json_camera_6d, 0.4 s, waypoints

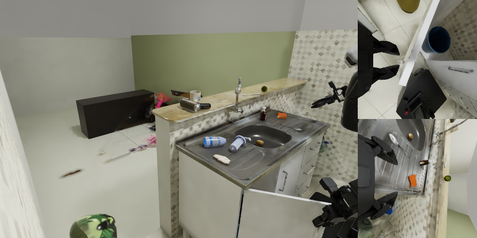R 1086 -104 1718, -67 36 64, 57 -30 76, 92. L 650 492 960, -4 73 68, 100 -2 8, 34. Camera 1346, 0 -93 -36
{"right": {"position": [1.086, -0.104, 1.718], "rotation": [-0.470, -0.882, 0.006, 0.571, -0.299, 0.765], "gripper": 0.092}, "left": {"position": [0.650, 0.492, 0.960], "rotation": [-0.077, -0.684, 0.725, 0.996, -0.025, 0.082], "gripper": 0.034}}

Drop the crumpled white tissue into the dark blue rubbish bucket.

{"right": {"position": [1.086, -0.104, 1.718], "rotation": [-0.470, -0.882, 0.006, 0.571, -0.299, 0.765], "gripper": 0.092}, "left": {"position": [0.651, 0.393, 0.915], "rotation": [-0.075, -0.679, 0.731, 0.996, -0.022, 0.082], "gripper": 0.077}}
